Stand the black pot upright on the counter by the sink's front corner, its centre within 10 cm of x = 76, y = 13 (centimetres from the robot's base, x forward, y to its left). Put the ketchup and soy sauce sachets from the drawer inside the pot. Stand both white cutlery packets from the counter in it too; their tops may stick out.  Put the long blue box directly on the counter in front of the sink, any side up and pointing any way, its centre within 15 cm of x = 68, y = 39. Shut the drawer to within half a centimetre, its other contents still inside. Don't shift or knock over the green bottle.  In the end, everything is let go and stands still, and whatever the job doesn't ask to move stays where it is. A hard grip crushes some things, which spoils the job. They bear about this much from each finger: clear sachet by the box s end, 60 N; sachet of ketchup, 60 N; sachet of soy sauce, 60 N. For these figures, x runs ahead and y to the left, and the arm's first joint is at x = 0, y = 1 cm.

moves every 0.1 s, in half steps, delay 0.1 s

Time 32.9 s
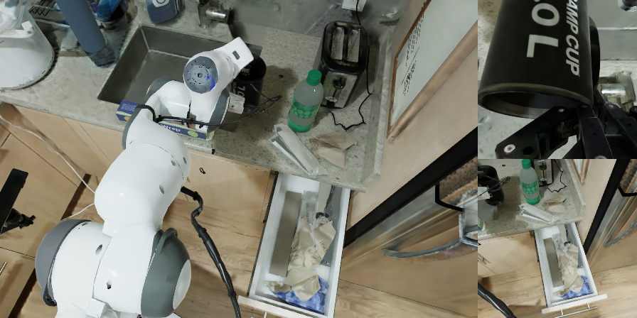C564 R494687419517569571403498525009e454621266

R466502316
R469504343
R471506372
R476510407503496496491
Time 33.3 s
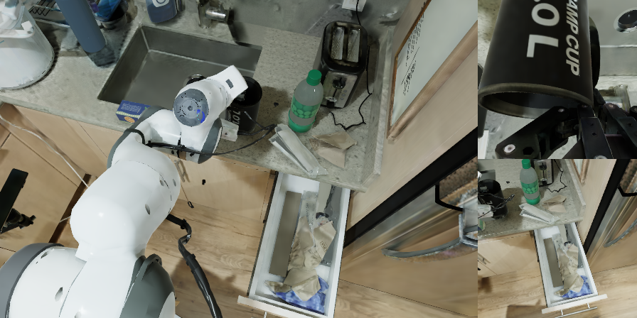C564 R491691400518570569404499526009e452610255

R481514435505496495491
R487516454505496495491
R491516465505496495491
R494512470503496496491
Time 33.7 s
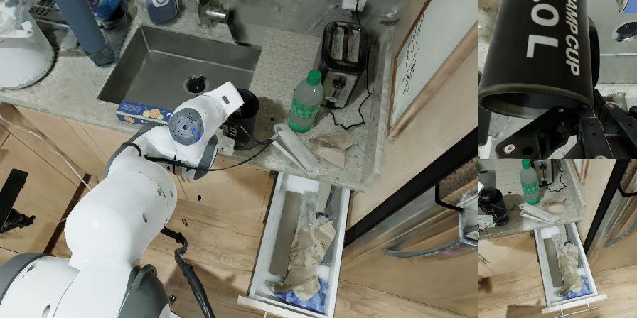C564 R489695394518570569404499526009e451607252

R494512470
R496510471
R498510471
R498510471
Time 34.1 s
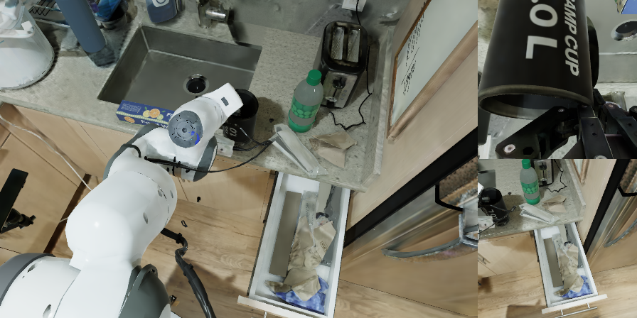C564 R489695394518569570404498526009e452607252

R498510471
R498510471
R497510473
R499510477
